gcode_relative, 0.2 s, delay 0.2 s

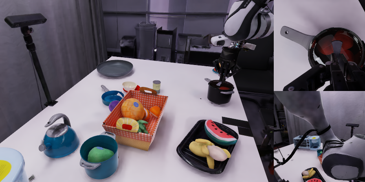R 355 -378 117, 1 -1 -100, -82 58 -2, 11. Camera 503 503 511, 27 -82 -50, -95 -31 0

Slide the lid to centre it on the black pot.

G91 G1 X1.1 Y-1.0 Z1.1 A0.2 B-0.1 C-0.1 S0.0
